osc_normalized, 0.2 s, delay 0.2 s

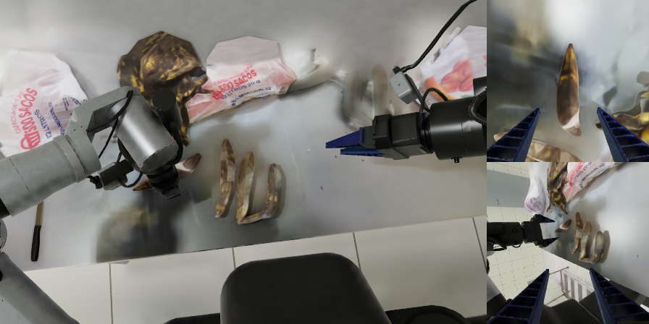R 332 -168 220, 20 78 -59, -4 -60 -80, 58. L 367 163 50, -3 8 -100, 96 28 0, 80. Camera 142 23 934, 25 -3 -97, -12 -99 0

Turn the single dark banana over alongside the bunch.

[0.000, 0.000, 0.000, 0.000, 0.000, 0.000, -0.08, -0.002, 0.000, -0.031, 0.011, -0.003, 0.007, -0.38]
